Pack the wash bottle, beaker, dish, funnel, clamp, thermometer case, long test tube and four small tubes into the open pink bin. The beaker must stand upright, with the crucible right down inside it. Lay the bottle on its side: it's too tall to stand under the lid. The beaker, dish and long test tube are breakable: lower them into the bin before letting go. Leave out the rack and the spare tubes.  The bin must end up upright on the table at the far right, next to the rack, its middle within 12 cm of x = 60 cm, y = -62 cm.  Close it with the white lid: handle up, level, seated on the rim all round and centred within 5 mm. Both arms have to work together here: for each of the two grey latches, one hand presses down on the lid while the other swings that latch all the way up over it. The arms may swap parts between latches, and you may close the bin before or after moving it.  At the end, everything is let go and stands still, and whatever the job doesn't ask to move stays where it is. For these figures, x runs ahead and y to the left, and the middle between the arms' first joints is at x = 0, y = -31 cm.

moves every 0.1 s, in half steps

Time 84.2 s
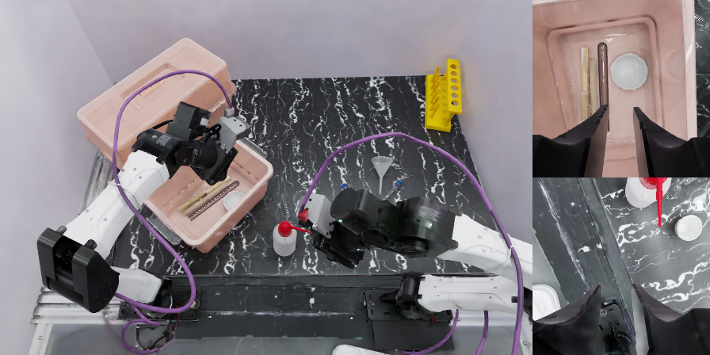C560 R526684313447582519534500594029 L468688364544581539566501425026

L518454437495506505500
L526452424495510505500
L521458441495506503500
L518470438495506503500
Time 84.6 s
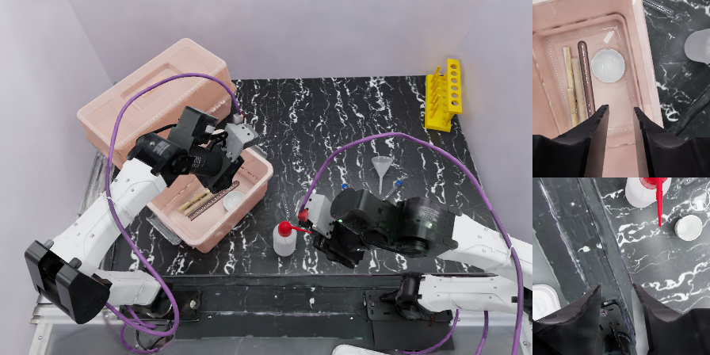C560 R526684313447582519534500594029 L472682355547581536560501420026

L520484431492506506500
L528492416492512506500
L522494431492508506500
L513500433492506506500
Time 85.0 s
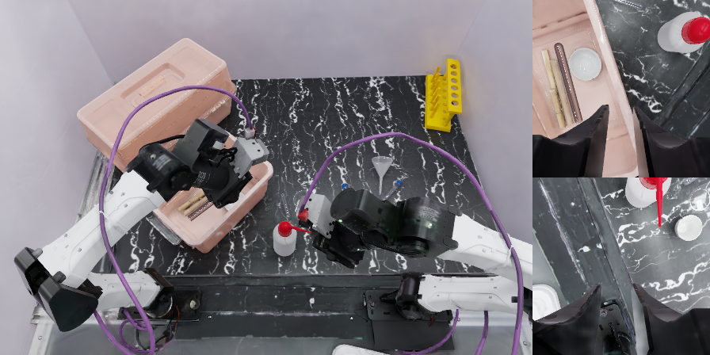C560 R526684313447582519534500594029 L477679344550581531552501414026

L510510428491506508500
L514516415491510510500
L508518429491508508500
L501520432491506508500
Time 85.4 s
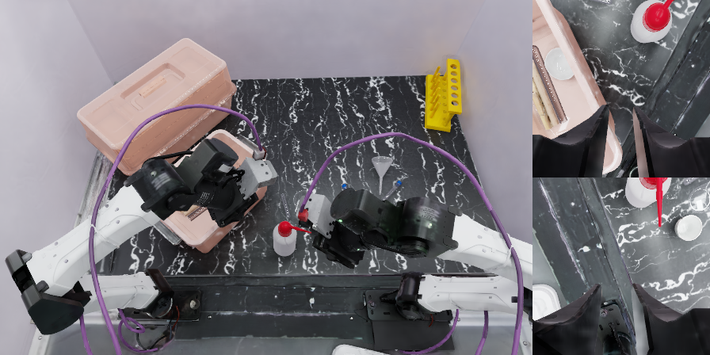C560 R526684313447582519534500594029 L480679333552582525543500410026

L497524429492504506500
L498526412492508506500
L497520430494506507500
L491520437496502505500
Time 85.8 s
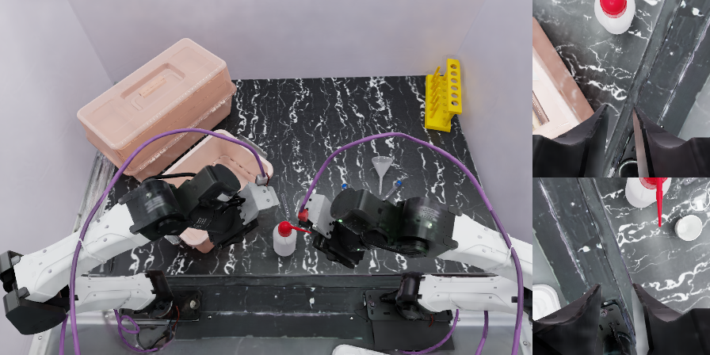C560 R526684313447582519534500594029 L481681320555581519535499406026

L485524435496500505500
L486526448496498505500
R490494526498502499500 L490514468
R478490554498504499500 L493508496498490506500
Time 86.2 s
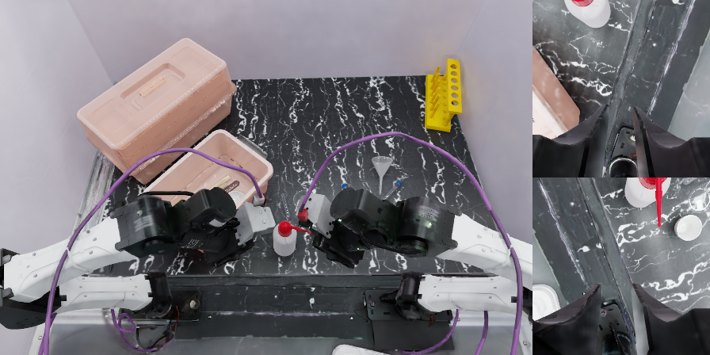C560 R526684314447583520535500594029 L480683312557581517531498405026

R478488556 L495512505498490508500
R471486567501502502500 L497514503498492508500
R466490567503498505500 L497514503498492508500
R464486583504500507500 L498512501498494508500
